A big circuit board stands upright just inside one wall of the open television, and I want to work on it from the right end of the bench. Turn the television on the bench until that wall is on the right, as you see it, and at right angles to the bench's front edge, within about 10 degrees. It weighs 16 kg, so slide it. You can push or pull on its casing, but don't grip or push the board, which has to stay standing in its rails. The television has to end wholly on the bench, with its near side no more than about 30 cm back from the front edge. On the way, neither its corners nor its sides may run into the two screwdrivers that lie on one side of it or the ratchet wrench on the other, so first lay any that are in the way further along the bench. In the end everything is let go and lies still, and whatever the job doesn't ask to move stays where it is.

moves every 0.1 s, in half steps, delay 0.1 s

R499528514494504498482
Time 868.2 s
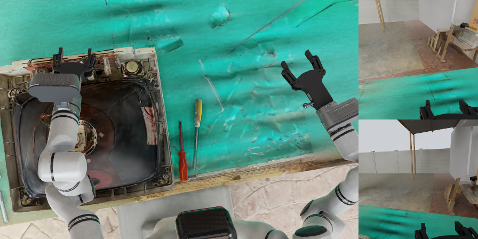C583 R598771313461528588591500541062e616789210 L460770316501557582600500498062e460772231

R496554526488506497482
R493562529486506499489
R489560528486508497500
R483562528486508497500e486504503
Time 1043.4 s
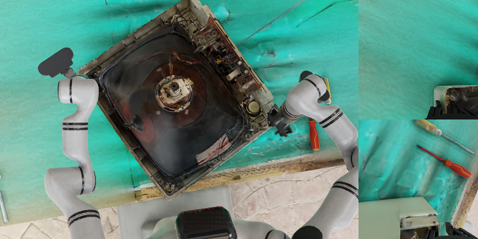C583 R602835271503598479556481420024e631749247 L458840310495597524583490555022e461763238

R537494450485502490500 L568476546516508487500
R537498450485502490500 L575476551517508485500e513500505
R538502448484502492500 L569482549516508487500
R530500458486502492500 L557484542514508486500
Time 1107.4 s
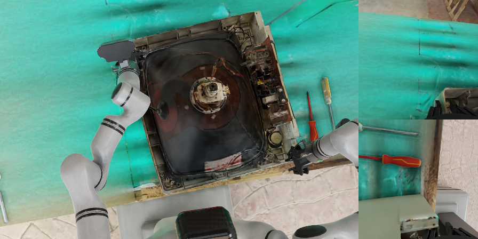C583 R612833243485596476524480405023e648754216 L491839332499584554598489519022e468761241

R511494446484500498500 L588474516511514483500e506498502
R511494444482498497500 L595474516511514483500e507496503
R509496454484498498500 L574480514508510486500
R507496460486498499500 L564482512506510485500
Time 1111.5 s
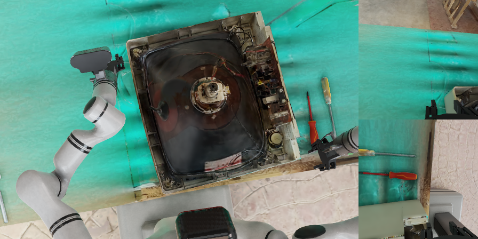C583 R624813248485596477523480405040e652738218 L476818321499583556598489517039e446756234

R500500506 L477500487
L478498489
Re503486499 L478498489
Re503486499 L478500489
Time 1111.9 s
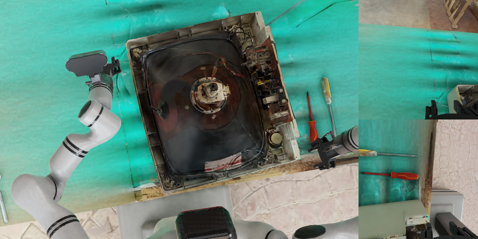C583 R624813248485596477523481405040e652738218 L474817319499583556598490517039e443756232

L482502491
L487502495
L490500498
L490500498
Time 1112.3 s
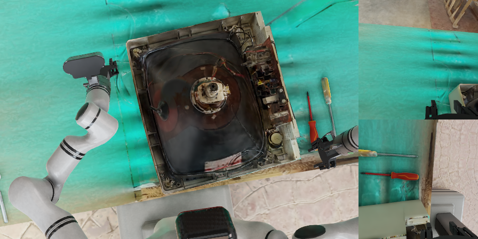C583 R624812248485596477523481405040e652737218 L473817319499583556598490518039e442756231

L490500498
L492502499
L494502498
hold
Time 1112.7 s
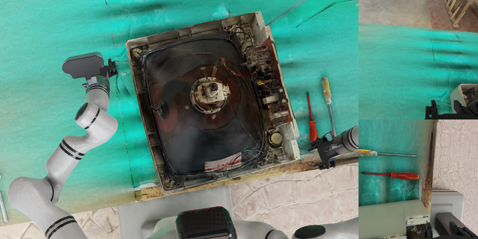C583 R624813248485596477523481405040e652737218 L472817318498583555598490518039e442756231

hold
hold
hold
hold
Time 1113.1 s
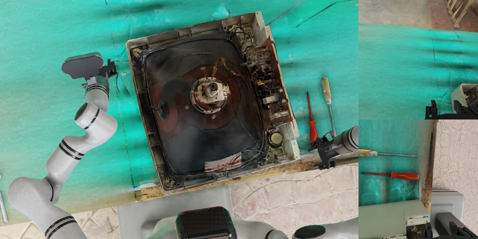C583 R624813248485596477523481405040e652737218 L472817318498583555598490518039e442756231

hold
hold
hold
hold
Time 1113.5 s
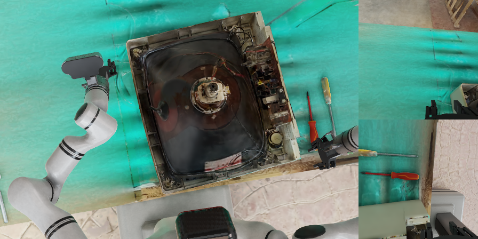C583 R624813248485596477523481405040e652737218 L472817318498583555598490518039e442756231

hold
hold
hold
hold
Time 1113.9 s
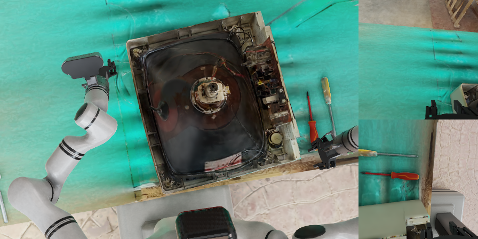C583 R624813248485596477523481405040e652737218 L472817318498583555598490518039e442756231

hold
hold
hold
hold
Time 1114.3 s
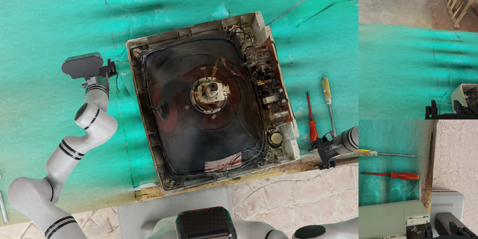C583 R624813248485596477523481405040e652737218 L472817318498583555598490518039e442756231

done
